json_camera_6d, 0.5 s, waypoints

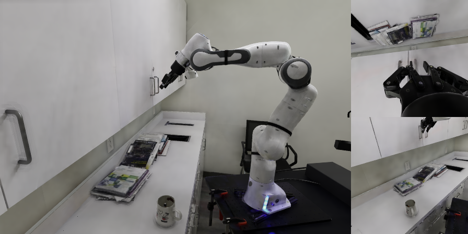R -68 -175 1105, -60 66 46, -40 26 -88, 41. Camera 745, 0 -96 -28
{"arm": {"position": [-0.068, -0.175, 1.105], "rotation": [0.698, 0.708, -0.107, -0.395, 0.256, -0.882], "gripper": 0.041}}

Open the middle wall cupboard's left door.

{"arm": {"position": [-0.123, -0.170, 1.132], "rotation": [0.697, 0.709, -0.109, -0.396, 0.254, -0.882], "gripper": 0.041}}
